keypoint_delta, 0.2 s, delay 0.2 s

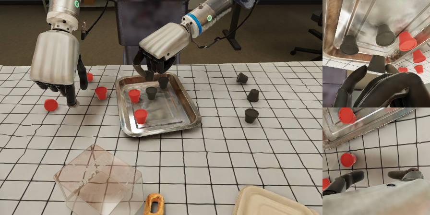R -183 301 428, 26 94 22, -12 26 -96, 38, tips 0 94 120, -10 128 143, -23 81 103, -33 82 79, -50 83 72. L -29 300 533, -49 78 40, -73 -11 -68, 29, tips 15 93 117, 37 118 140, 35 78 87, 45 82 71, 57 85 57. Camera 362, 0 62 79, 100 -1 0

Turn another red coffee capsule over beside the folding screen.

R447506534548498453503495451i500500500 L474518497479469513440458497t500500500
